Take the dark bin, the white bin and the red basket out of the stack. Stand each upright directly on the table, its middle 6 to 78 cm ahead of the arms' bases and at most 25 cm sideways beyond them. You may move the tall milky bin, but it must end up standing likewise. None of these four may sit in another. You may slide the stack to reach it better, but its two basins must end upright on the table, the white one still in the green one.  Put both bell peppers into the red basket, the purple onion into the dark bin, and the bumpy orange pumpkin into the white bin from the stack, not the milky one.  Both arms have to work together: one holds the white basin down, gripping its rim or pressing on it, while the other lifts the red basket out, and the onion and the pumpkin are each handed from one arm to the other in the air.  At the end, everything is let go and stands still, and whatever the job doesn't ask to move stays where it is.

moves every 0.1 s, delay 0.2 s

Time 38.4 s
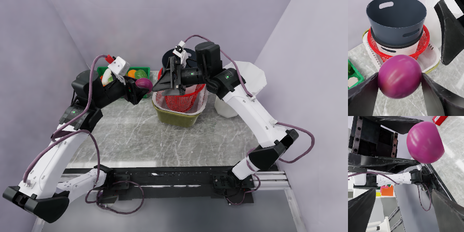C559 R486611345405528514531583545088 L471617354571511569570497429064

L501480483515504497490
L501482489513503498490
L502484490512503498490
L502485490511503498490
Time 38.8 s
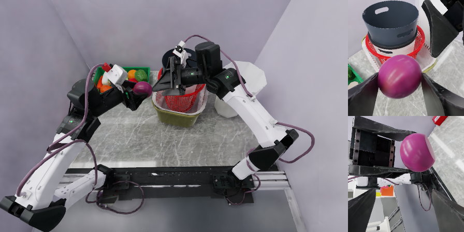C559 R486611345405528514531583545088 L471615349573505568568502427064

L501487489511503498490
L500485487512503498490
L500485489512503498490
L501485491510502498490
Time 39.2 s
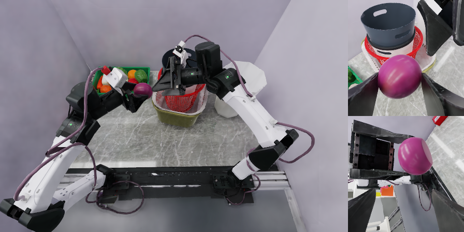C559 R486611345405528514531583545088 L471615348574503567567504426064

L502486494509502498490
L502487496508502498490
L500487498508501498490
L500487498508501498490
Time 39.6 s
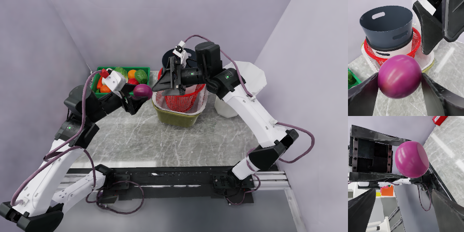C559 R486611345405528514531583545088 L471615346575501566566505425064

L500488498507501498490
L499490498506501498490
L500493499504501499490
L500497500
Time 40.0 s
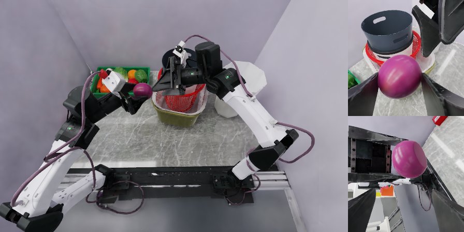C559 R486611345405528514531583545088 L471612345576496565565508425064

hold
L499502502
L499502502
L500502501
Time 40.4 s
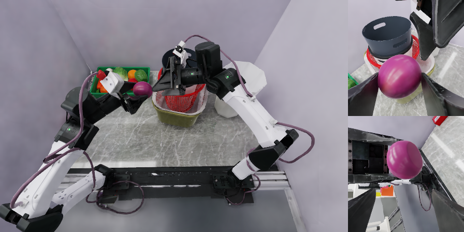C559 R486611345405528514531583545088 L471611345576494564565510424064

L500502501
L499502501
L499502501
L499502501
hold
R493501501
R487503502
R475506505
R467507506
R463508510
R472503511
R477495511502502503500
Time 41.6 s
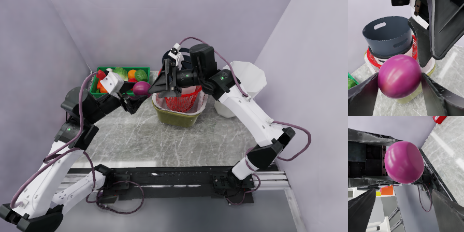C559 R481614344405530512532583545088 L471611345576494565565510425064

R480491508503502504500
R478490507504501504500
R479493507503500504500
R481494508503501503500
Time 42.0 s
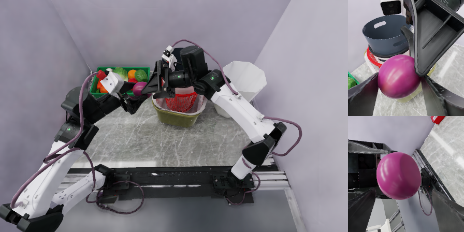C559 R475616345406531513534584543088 L471611345576495565565510425064

R483494507503501503500
R483492506503500503500
R483491506503500504500
R484492506503500504500
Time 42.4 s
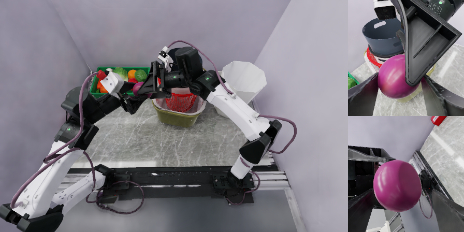C559 R472618346406531513534584543088 L471611345576495565565510425064

R487493505503500503500
R489492504503500503500
R490492504503500503500
R491492504503500503500
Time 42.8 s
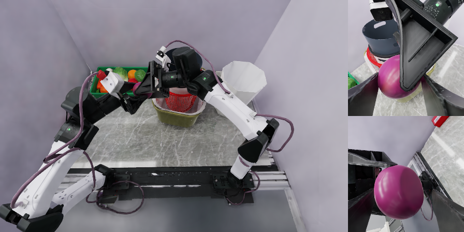C559 R470618347406531513534584543088 L471611345576495565565510425064

R491492504503500503500
R491492504503500503500
R492493504502500503500
R495495502
R498497502
